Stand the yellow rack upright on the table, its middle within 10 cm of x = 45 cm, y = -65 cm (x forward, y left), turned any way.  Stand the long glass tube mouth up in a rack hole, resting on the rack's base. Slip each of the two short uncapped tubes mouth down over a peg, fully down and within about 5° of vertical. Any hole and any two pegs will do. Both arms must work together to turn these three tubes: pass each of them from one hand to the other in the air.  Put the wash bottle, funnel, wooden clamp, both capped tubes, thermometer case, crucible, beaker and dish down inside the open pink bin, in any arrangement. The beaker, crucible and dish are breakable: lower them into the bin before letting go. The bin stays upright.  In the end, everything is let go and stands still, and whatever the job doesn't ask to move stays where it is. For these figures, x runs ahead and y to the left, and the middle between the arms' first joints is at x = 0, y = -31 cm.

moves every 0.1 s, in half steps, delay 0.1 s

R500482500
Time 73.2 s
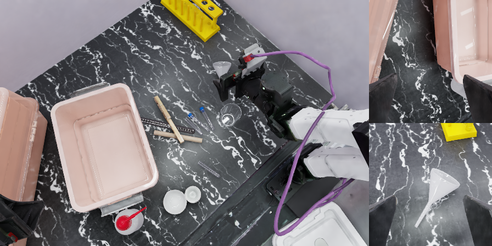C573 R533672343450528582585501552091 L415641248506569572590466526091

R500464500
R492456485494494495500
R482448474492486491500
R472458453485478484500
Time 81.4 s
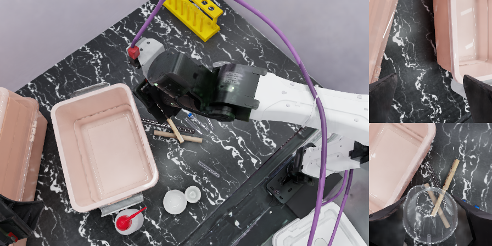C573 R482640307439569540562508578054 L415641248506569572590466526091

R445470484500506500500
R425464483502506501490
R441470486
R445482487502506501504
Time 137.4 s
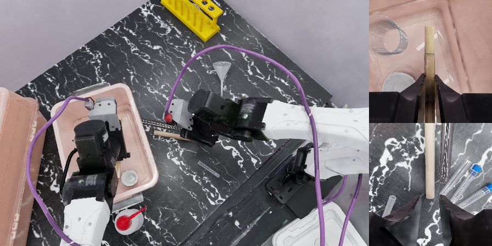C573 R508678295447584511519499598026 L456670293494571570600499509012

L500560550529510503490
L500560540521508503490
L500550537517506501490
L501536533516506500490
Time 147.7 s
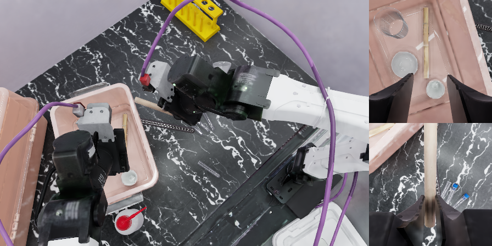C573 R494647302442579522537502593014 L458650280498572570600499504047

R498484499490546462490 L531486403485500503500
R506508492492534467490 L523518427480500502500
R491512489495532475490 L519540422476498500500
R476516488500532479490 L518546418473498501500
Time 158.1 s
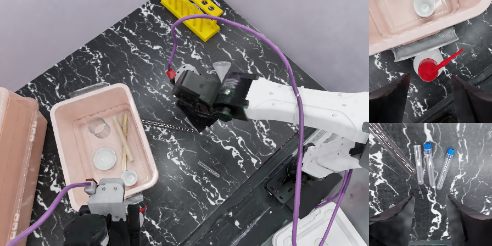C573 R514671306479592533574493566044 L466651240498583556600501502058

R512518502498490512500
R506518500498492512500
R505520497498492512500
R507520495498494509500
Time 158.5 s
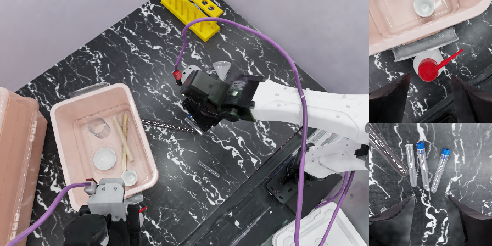C573 R517675307477592533573494568044 L466651240498583556600501502058

R505514497498494509500
R504512498498494509500
R506514500498494509500
R507514498498494509500
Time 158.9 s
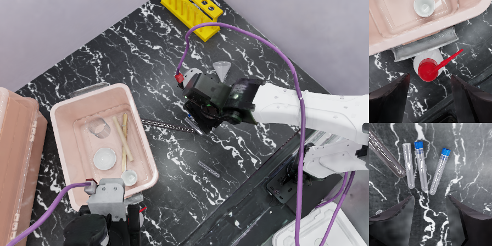C573 R518677308476591533573494568044 L466651240498583556600501502058

R505508497497496510500
R501502496495496509500
R498498496495496509500
R500498494496496507500
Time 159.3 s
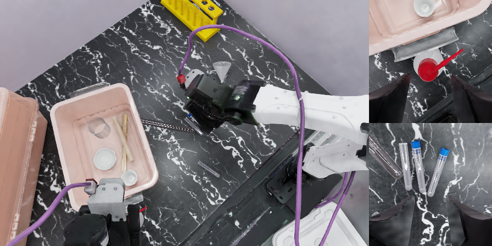C573 R518679308476591533573495568044 L466651240498583556600501502058

R500498494496496507500
R500498494496496507500
R501498496498496506500
R503500497
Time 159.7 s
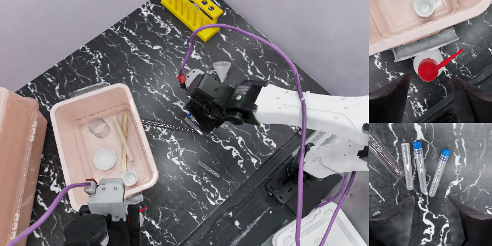C573 R518678308473591532573497569044 L466651240498583556600501502058

hold
hold
hold
hold
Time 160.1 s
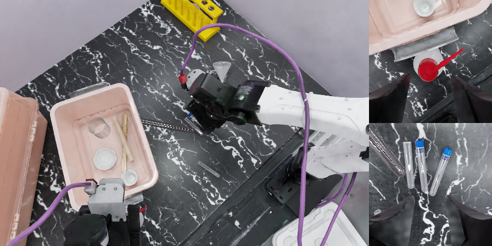C573 R518678307472591531572498570044 L466651240498583556600501502058

hold
L498518499
L497532497
L497532500
L498522512506500500500
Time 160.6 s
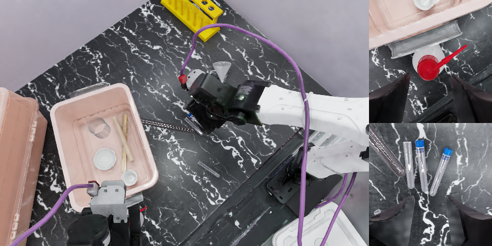C573 R518678307472591531571498570044 L465656237498585552600501503058

L499510520511500499500
L500512521513500500500
L500506518511500499500
L502502520511502499500
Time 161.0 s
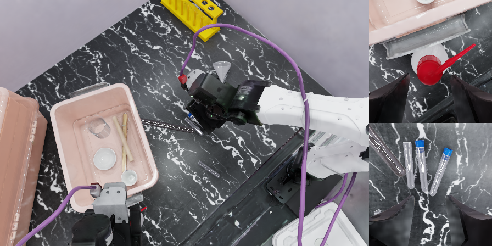C573 R518678307472591531571498570044 L465661237497586551600501503058

L502498520513502500500
L502502520511502499500
L502504520510502501500
L502504525510502501500
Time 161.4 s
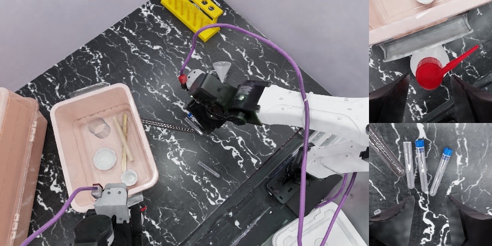C573 R518678307472591531571498570044 L465663237498585552600501503058

L500500524510502501500
L500498521508502499500
L502496520507502501500
L501496517506502500500
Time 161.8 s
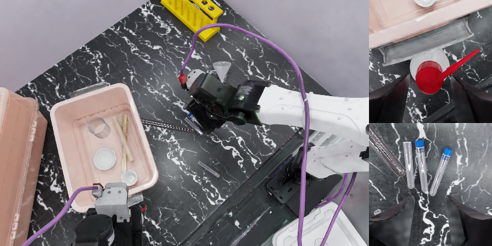C573 R518678307472591531571498570044 L465663238498584554600501503058

L503496515
L503498515
L502498513
L502496510
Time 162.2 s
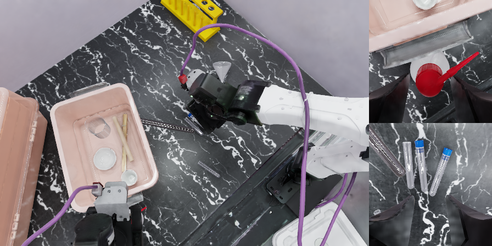C573 R518678307472591531572498570044 L465663239498584555600501503058

L502496507
hold
hold
hold
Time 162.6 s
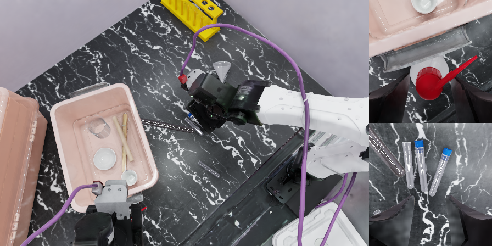C573 R518678307472591531572498570044 L465663240498583556600500503058

hold
L500498500500500500462
L500498500500500500462
L500498500500500500473
L500498500502500501488
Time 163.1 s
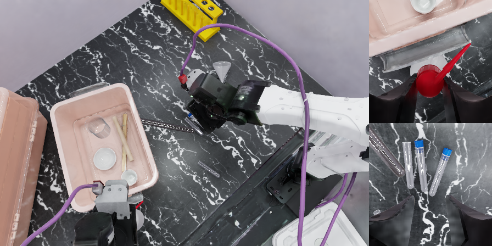C573 R518678307472591531572498570044 L465663240498583556600500502033

L500498500502498501488
L500498500502498501488
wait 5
L499486492
L503474484
L513450461497500497490
L522434440491502492490
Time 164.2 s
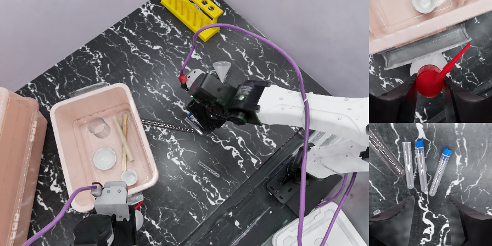C573 R518678307472591531572498570044 L465662239498582557600501503033

L522400437492502488490
L519380440493502486490
L513370451496502486490
L512368458498504487490
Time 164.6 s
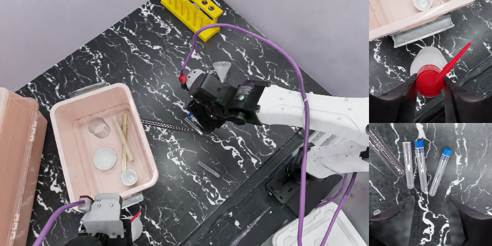C573 R518678307472591531572498570044 L467644234499580560600499503033

L498376477503502490490
L490384499506502492490
L479420527507504495490
L477446546508508499490
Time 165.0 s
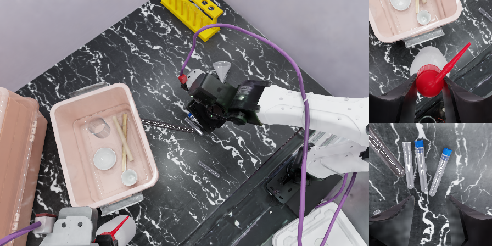C573 R518678307472591531572498570044 L465620234500573568600496505033

L474470562507510501490
L483480548507512501490
L479480561513512503490
L474476570518514507490
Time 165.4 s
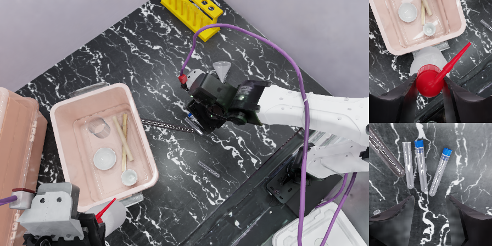C573 R518678307472591531572498570044 L460618242500573569600496504033

L466474589519514508490
L471480577516512506490
L473500574512512505490
L476514571508514506490
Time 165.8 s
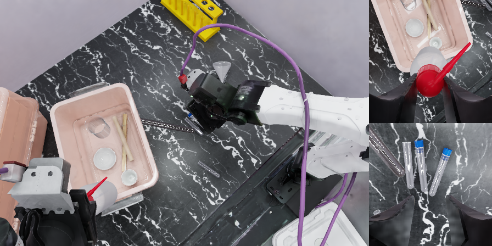C573 R518678307472591531572498570044 L455617252499570572600499502033

L472528579505516507490
L477526564503514505490
L481540550497512503490
L486552538496512502490
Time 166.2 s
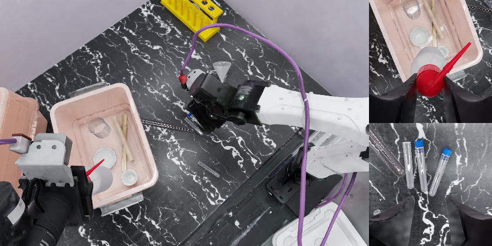C573 R518678307472591531572498570044 L452622260500571571600501499033

L486574535489512501490
L488570529487512500490
L487576521486510498490
L488576514488510498490
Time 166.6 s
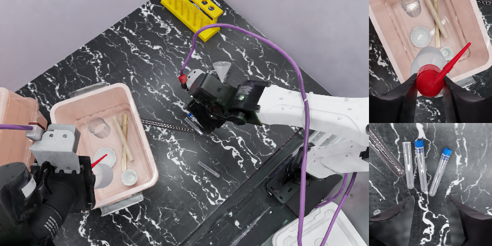C573 R518678307472591531572498570044 L450631264501575566600502497033

L488588511486510498490
L491574511487508497490
L492574509487508497490
L492568503490508497490
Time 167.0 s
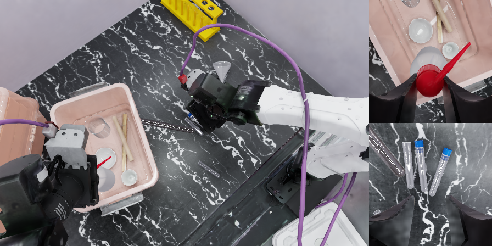C573 R518678307472591531572498570044 L449643264502580560600502495033

L492570501491508498490
L493556502493506496490
L496550505497506497490
L496540507500506497490
